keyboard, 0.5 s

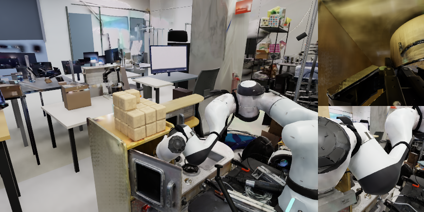R -42 625 906, -32 69 65, -90 0 -44, 7. Camera 863, 0 33 95, 100 0 0

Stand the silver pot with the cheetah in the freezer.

> z33
